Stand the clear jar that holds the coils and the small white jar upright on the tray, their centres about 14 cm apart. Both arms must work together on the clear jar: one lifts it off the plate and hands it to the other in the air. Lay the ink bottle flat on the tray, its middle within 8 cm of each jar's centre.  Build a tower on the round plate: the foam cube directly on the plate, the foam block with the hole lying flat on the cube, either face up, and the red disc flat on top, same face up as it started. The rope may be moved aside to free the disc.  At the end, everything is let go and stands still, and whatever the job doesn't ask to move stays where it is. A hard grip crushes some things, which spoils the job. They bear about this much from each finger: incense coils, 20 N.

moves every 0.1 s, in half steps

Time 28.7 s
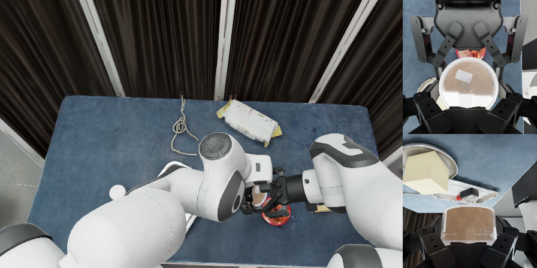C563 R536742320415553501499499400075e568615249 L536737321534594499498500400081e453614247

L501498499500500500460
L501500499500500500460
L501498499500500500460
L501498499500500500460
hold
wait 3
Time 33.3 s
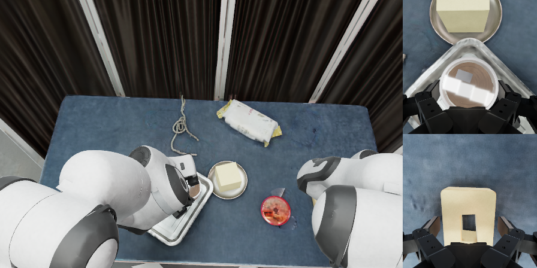C563 R606778327501600499507499400085e570625271 L490770335533594508524500403080e445622271

hold
hold
hold
hold
R499500499500500500460 L500500500500500500514
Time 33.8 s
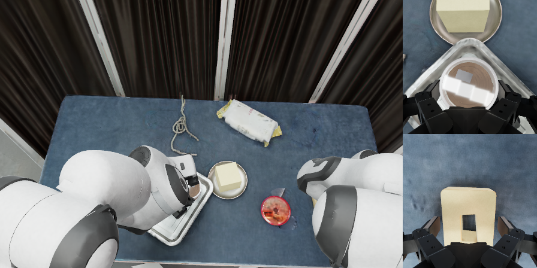C563 R606779327500600499507499400083e570625271 L490770335533594508524500403080e445622271

R499500499500500500460 L500500500500500500505
R500498500500500500460 L500500500500500500505
R500498500500500500460
R500498500500500500460 L496476499
R501500499499500501460 L490458496
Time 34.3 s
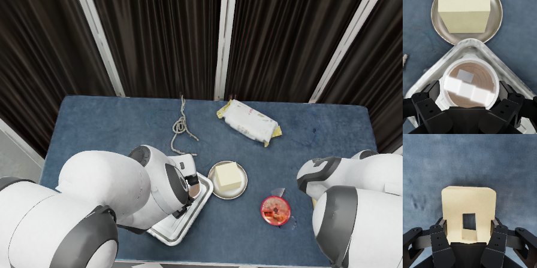C563 R606778327500600500507500400054e570625271 L490770335533594509524500403085e445622271

R497478500500500500460 L477444493497498503500
R496456502500500500460 L467450492496496504500
R457430509 L433474490495492512500
R424426512499502501490 L405490489494488516500
R390440519500504500490 L377502483492484520500
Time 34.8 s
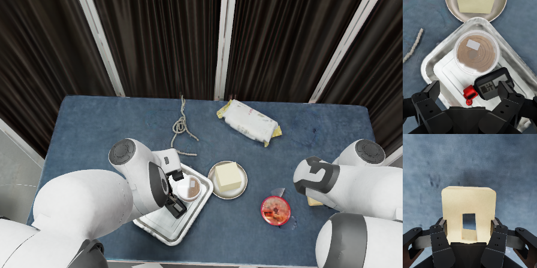C563 R595765330499600500506500400054e567618259 L473761334524597508531500405085e444615256

R383458521 L376498485491484522500
R381476524499504499490 L376498485491484522500
R375480527 L375500486491484522500
R377480528499504499490 L383500488491484519500
R378478527 L392500488491486519500
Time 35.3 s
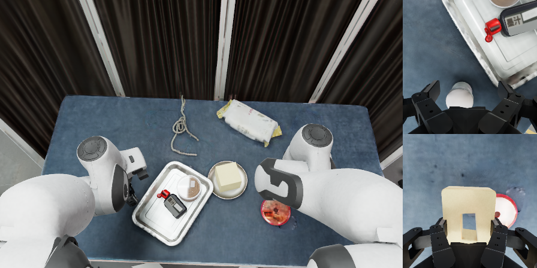C563 R563758336500600500504500400054e561616253 L441761331506600503545500411085e439614252

R378478527499504499490 L425498491492490515500
R375478527500506500490 L446498494495492509500
R377484528 L481498497497496503500
R380488528499504499490 L494498497
R402502524
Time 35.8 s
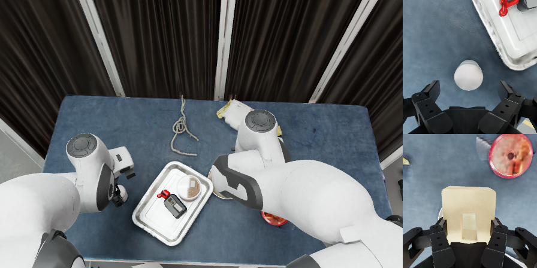C563 R531753343500600500500500400054e554617255 L432761330500600500548500413085e437614251

R422512521
R458526510500504500490
R476530508
R492526503
R494520503
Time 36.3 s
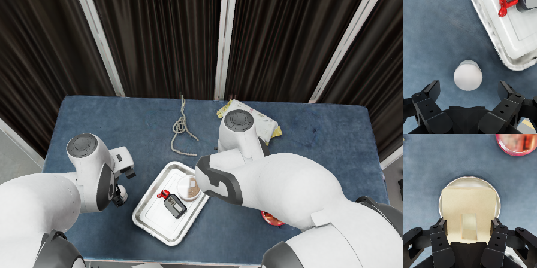C563 R522759345500600499498499400054e548620261 L432761329500600500549500413085e437614251

R496510502
R497504503
hold
hold
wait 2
R499500501500500500531 L500522503500500500489
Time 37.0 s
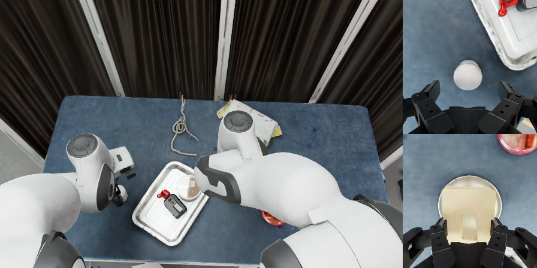C563 R522760345500600500498500400054e548621261 L432761329500600500549500413084e437614252

R500498500500500500531 L500544506500500500489
R500498500500500500531 L499556507500500500492
R500498500500500500524 L499550507
R504480496500500500514 L497530506
R509462490500500500505 L500522503
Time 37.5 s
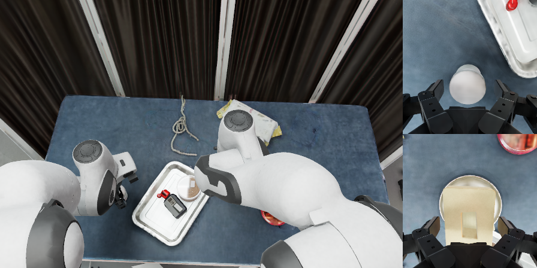C563 R522758345500600500498500400085e549620259 L432771330500600499549499413074e433618263

R539452463 L500512503
R568458440 L499504504
R590476419 L499500504
R591484418
R584510422
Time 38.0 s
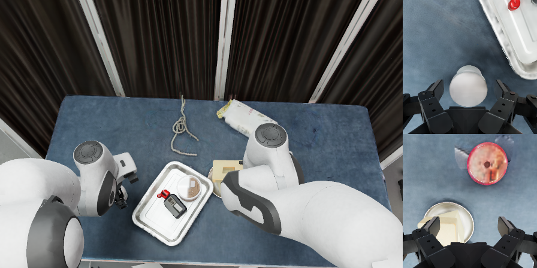C563 R540750328500600499498499400085e560613244 L432772330500600500549500413074e433618264

R577530430
R552564452
R531584472
R510576492
R501556501
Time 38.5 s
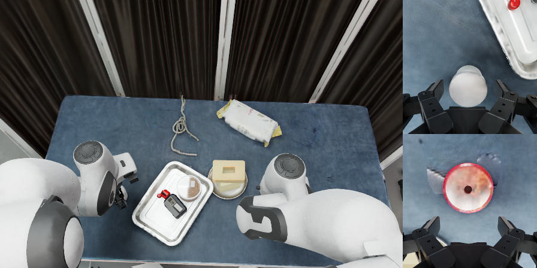C563 R551766319501600499498499400085e560614248 L432772330500600500549500413074e433618264

R496518504
R496504502
hold
hold
R501524499
R501548499
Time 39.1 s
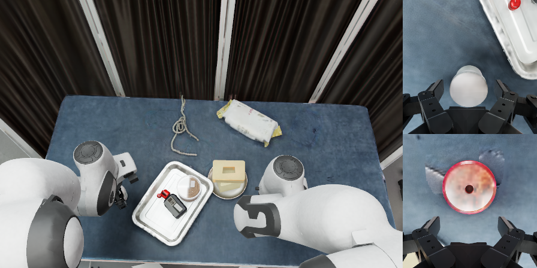C563 R551771319500600499498499400085e558616253 L432772330500600500549500413074e433618264

R501562499
R499554501
R499532504
R500522503
R501510501
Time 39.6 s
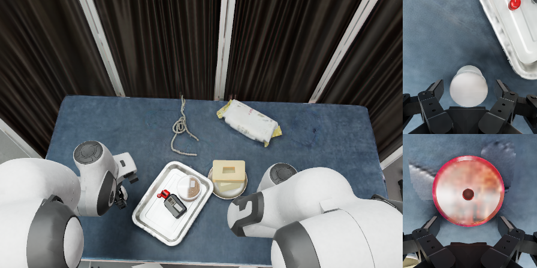C563 R551781319500600500498500400085e553622265 L432772330500600500549500413074e433618264

R503504500
R510500501
R518500501
R518500501
R515500498
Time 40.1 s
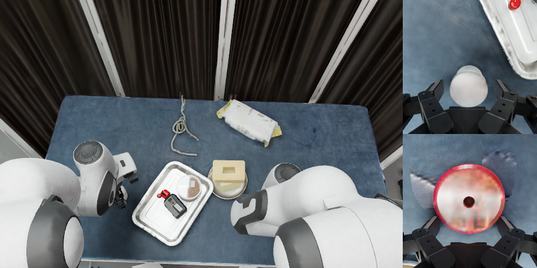C563 R554781319500600499498499400085e554622266 L432772330500600500549500413074e433618264

R507500498
hold
hold
hold
R499498499500498500487
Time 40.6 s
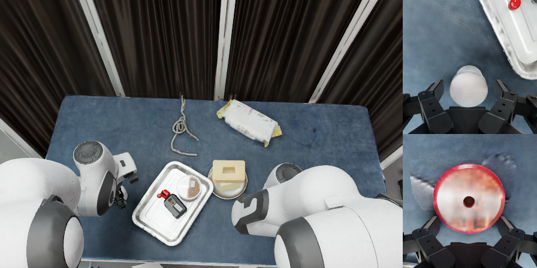C563 R554781319500600500498500400085e554622266 L432772330500600500549500413074e433618264

R499498499500498500487
R501498499500500500489
R500500500500500500490
R500500500500500500490
R500500500500500500490
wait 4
R500476500 L500500500500500500460
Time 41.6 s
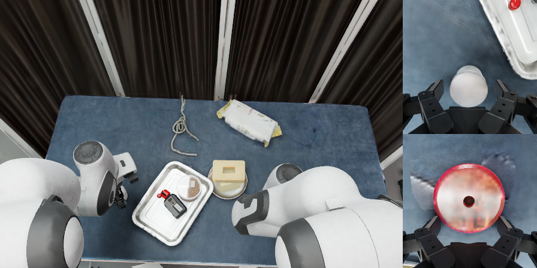C563 R554781319500600500499500400082e555621263 L432772330500600500549500413073e433618264

R500452500 L500498500500500500460
R499408499 L500498500500500500460
R500386494 L500498500500500500460
R489392503 L500498500500500500460
R475410512 L501498499500500500460
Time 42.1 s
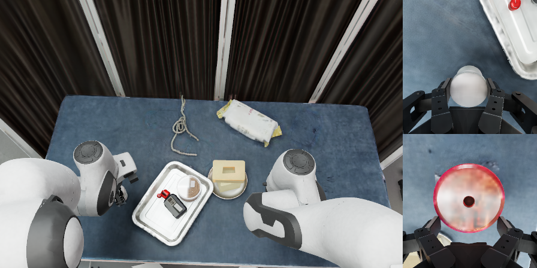C563 R553757320500600500499500400082e564613242 L432772330500600500549500413049e433618263

R434442540 L501474499500500500460
R406456558 L501450499500500500460
R389474569 L510434492
R391488569 L522438485
R397494569 L562470462
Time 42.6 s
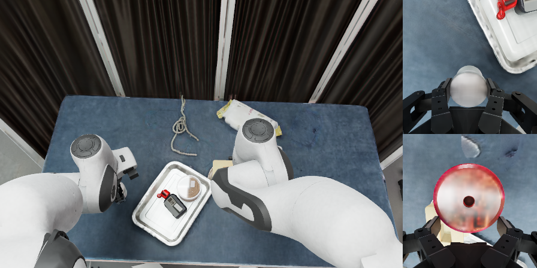C563 R529749335500600500499500400082e557614246 L436760328500600500549500413049e438614251

R396492567 L595492446
R420504549 L619510432
R448520534 L617512436
R481534512 L590520449
R492534506 L569528460
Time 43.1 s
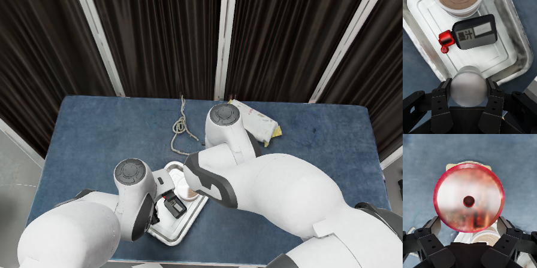C563 R514752345501600500499500400082e548619258 L460763314500600500548500413049e446613242

R497526500 L530538484
R499520499 L510540498
R499510499 L497532506
R499502499 L496522504
L501508501
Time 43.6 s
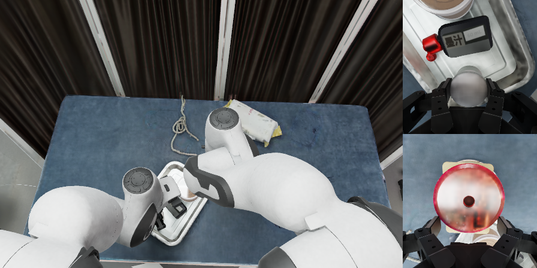C563 R514756345501600500499500400082e547620260 L464771312500600500549500413049e444615253

hold
hold
hold
R499498501500500500514 L500500503500500500536
L499500501500500500536
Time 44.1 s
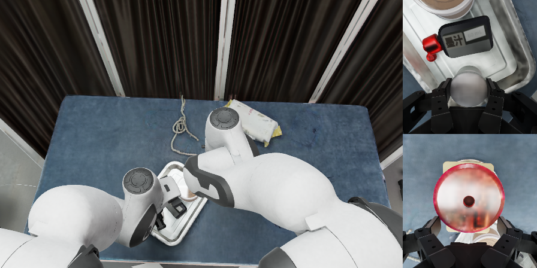C563 R514756345500600500499500400083e547620260 L464771312500600500549500413052e444615253

L500500500500500500536
L500500500500500500530
R493478499 L501478499500500500521
R484454499 L500456500500500500512
R497456500 L500418497
